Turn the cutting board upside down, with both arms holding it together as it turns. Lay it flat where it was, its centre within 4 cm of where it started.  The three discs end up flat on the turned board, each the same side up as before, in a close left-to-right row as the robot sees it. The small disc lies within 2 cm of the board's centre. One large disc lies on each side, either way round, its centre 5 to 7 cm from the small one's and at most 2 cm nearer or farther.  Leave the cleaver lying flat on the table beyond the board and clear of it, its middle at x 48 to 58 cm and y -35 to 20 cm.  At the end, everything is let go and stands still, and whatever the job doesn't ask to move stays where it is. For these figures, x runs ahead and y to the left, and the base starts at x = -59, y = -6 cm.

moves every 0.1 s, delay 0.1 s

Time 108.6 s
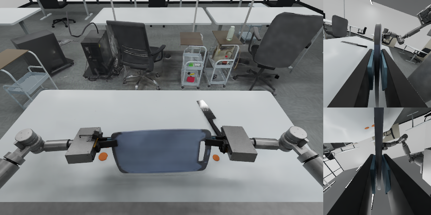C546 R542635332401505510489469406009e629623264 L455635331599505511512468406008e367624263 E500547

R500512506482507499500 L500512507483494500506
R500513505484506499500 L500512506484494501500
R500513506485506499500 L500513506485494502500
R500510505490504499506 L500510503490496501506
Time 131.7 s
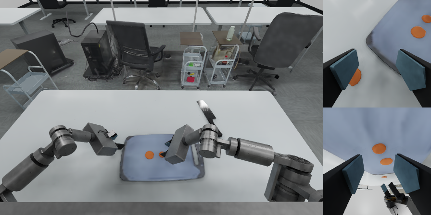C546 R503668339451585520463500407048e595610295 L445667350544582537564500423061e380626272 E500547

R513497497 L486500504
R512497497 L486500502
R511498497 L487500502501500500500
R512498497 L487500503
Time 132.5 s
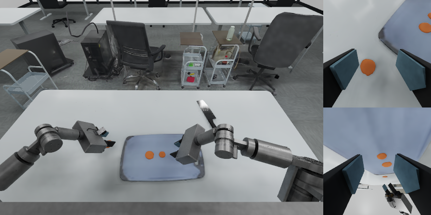C546 R515665337451585520463501407048e606611293 L433666353546580539564500423061e370623270 E500547

R513498497 L486500503501499499500
R508499498 L489500502
R507499498 L492503501
R508499497 L493504502
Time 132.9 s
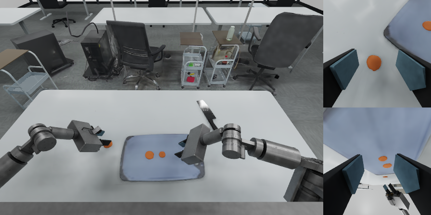C546 R519664337451585520463501407048e610610292 L429666354547579540564500424061e368622269 E500547

R510498497 L496506501
R510498497 L498508500
R506500498 L499506499
R506500498 L500502500
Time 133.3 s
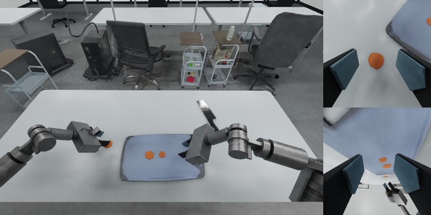C546 R523663336451585520463501407048e614610291 L427668354547579540565501424061e367622269 E500547

R508499497
R508499497
R506499497
R506499498
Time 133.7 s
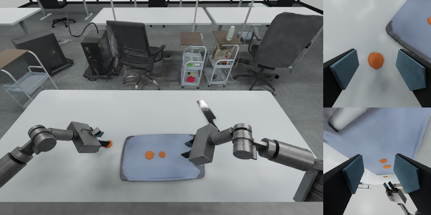C546 R526662335451585520463501407048e617610290 L427668354547579540565500424061e367622269 E500547

R505500498
R504500498
R504500498
R504500498
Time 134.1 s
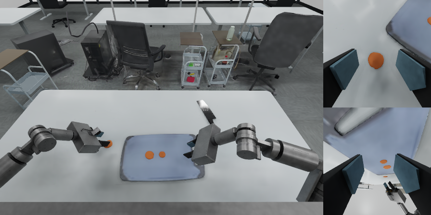C546 R528661335451585520463501407048e619610290 L427668354547579540565500424061e367622269 E500547

R504500498
R503500498
R503501498
R502501498
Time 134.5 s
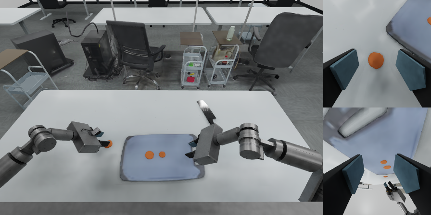C546 R530661335451585521463501407048e620609289 L427668354547579540565500424061e367622269 E500547

R502500498
R501500498
R502501498e500503498
R502501498
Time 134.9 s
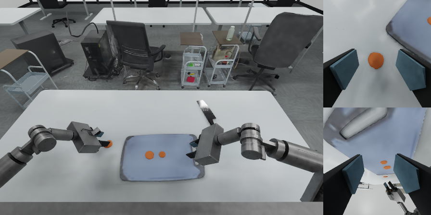C546 R532661335451585520463501407048e621609289 L427668354547579540565500424061e367622269 E500547

R501501498
R501500498
R501500498
R502500498
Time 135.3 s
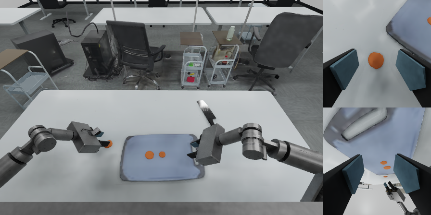C546 R532660334451585521463501407048e622610288 L427668354547579540565500424061e367622269 E500547

R502500498
R501501498
R501501499
hold
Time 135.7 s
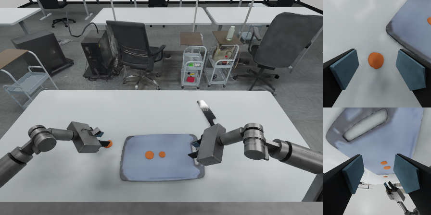C546 R533660334451585520463501407048e622610288 L427668354547579540565500424061e367622269 E500547

R499501498
R499501498
R499501498
hold
hold
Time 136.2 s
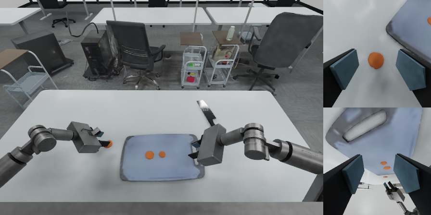C546 R533660334451585520463500407048e623610288 L427668354547579540565500424061e367622269 E500547

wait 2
L501506501
L502512503
L503514503
L503514503
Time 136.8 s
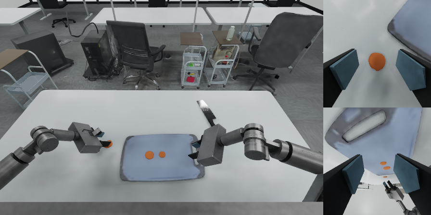C546 R533661334451585520463500407048e623610288 L428671355547579540565501424061e368622269 E500547

L503514504
L502513504
L502511503
L501507501
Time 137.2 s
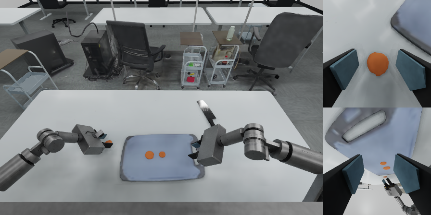C546 R533661334451585520463500407048e623610288 L429677357546579540565501424061e370623269 E500547

L501504500
L500506500
L500508500
L500505500500501500495
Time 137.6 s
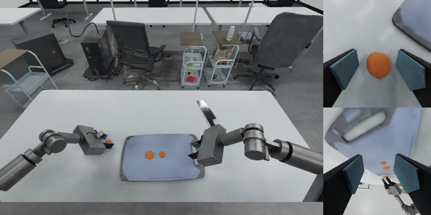C546 R533661334451585520463500407048e623610288 L429679357546579540565501424061e371624269 E500547

L500501500500501500495
L500500500500500500494
L500501500500500500494
L500501500500500500494
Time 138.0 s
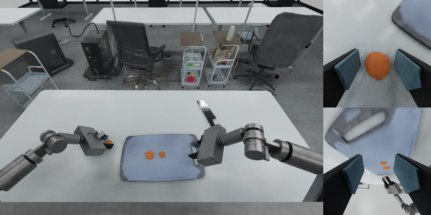C546 R533661334451585520463500407048e623610288 L429680357547579540564501423053e371624269 E500547

L500501500499500500494
L501500500500500500494
L500500500500500500494
L500501500500500500494
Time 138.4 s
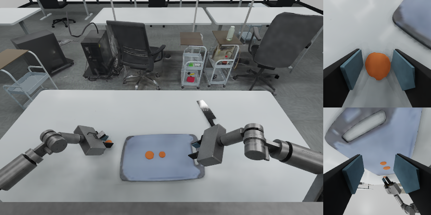C546 R533661334451585520463500407048e623610288 L429680357547579540564500423045e371624270 E500547

L500501500500500500494
L500501499499500500495
L500500500500500500495
L500496500500500500507
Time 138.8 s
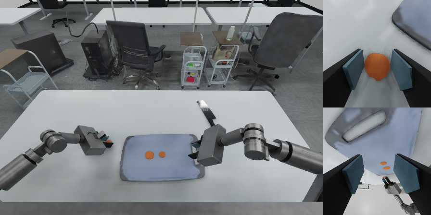C546 R533661334451585520463500407048e623610288 L429680357547579540564501423043e371624270 E500547

L500492500
L500489500
L500489500
L500490501
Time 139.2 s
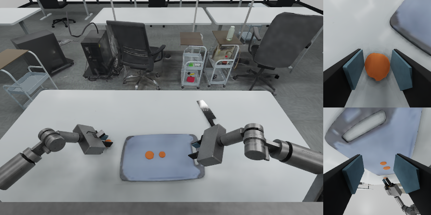C546 R533661334451585520463500407048e623610288 L429676357547579539564500423043e371623270 E500547

L500490501
L500489500
L500489500
L500491500
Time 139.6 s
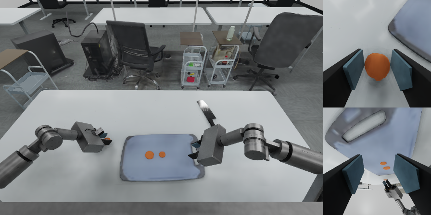C546 R533661334451585520463500407048e623610288 L429671357547579539564500423043e370622271 E500547

L500491501
L499495501
L500499500
hold
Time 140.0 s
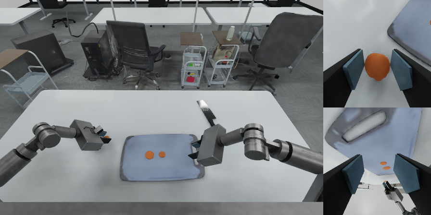C546 R533661334451585520463500407048e623610288 L429669357547579539564500423043e370622272 E500547

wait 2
L509503500499501499500e506502502
L536509498498504498500e522506510
L571514495497509497500e542508520
L600513490496514496500e559505528
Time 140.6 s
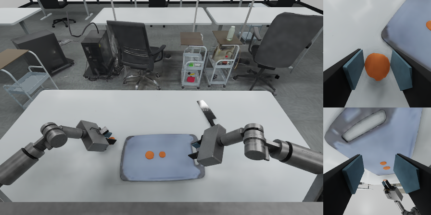C546 R533661334451585520463500407048e623610288 L444673356551579534559496419043e380622276 E500547

L620504483497519497500e572499531
L626492478500521499500e578490531
L619482473503521500500e576482526
L602476473505520501500e568477520
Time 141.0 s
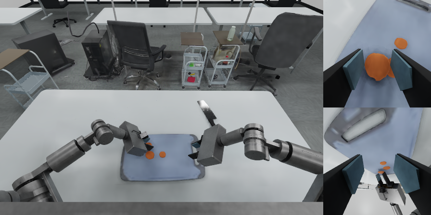C546 R533661334451585520463500407048e623610287 L496671347560579516533495406043e408620287 E500547

L575478478505516502500e553478513
L545485486504509501500e533485507
L517494495502503500500e512494502
L502500499
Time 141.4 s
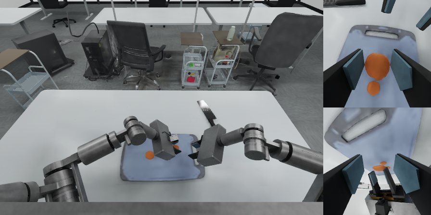C546 R533661334451585520463500407048e623610287 L517664340561579511518500402043e424614292 E500547

hold
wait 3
L500506500
L500512500
L500515500
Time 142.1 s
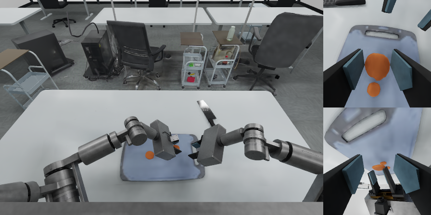C546 R533661334451585520463500407048e623610287 L517667341561579512518501402043e425614292 E500547

L500515500
L500514500
L500514499
L500513499
